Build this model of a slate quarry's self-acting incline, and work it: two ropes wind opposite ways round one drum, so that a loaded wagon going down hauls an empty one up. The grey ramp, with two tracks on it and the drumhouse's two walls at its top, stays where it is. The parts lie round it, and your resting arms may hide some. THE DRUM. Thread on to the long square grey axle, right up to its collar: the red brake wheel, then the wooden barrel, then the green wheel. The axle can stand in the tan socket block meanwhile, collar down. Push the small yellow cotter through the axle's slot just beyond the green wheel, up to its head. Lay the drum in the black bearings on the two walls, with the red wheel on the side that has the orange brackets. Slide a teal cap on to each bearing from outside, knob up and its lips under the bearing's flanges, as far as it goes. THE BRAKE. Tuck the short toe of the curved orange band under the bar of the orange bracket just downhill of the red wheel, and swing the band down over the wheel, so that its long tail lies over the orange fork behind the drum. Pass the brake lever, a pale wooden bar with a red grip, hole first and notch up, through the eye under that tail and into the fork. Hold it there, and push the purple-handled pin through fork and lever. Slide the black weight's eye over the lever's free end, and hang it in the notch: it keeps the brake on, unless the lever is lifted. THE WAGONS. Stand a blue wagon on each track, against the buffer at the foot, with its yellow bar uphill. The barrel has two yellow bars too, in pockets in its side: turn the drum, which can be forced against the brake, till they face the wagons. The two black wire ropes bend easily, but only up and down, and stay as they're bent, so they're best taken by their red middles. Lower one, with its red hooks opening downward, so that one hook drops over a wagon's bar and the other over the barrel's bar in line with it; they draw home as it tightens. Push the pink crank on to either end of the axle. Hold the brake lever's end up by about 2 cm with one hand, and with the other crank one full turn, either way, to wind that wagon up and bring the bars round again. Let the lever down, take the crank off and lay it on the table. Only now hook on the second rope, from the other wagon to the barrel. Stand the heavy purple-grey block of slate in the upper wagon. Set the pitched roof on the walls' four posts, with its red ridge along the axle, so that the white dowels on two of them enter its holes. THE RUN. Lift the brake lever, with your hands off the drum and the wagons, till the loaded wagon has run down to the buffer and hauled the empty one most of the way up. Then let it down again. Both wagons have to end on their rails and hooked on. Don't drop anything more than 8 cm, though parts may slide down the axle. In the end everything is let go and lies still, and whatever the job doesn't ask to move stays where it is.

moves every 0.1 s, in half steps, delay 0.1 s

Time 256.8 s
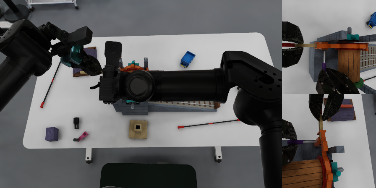C566 R468671335488590541599514498011e559596290 L453671351547588499499500400008e395607270

R496500502
R498502504e492490501
R500500504e494488502
R504498506
R502496504
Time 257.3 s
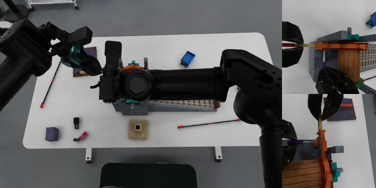C566 R468672336488590541599514498011e559595290 L453671351547588499499500400008e395607270

R504494504
R500494506
R498494506
R495496508
R495496508
